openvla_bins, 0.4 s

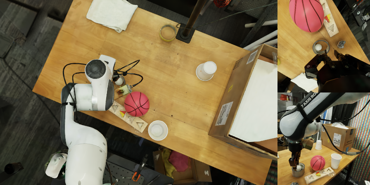R -147 -37 1280, 0 13 99, -90 44 -6, 34. Camera 1361, 0 -13 -99

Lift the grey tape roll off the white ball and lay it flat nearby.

129 132 157 129 128 129 96
